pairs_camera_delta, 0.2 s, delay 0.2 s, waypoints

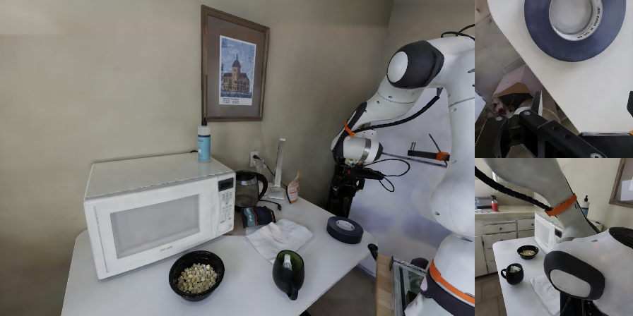R 540 190 967, -10 93 36, -100 -9 -5, 88. Camera 606, 4 -96 -29

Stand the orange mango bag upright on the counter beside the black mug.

position x=-58 y=-91 z=+84 rotation rx=+0.7 ry=+4.1 rz=+1.9 grip=-1
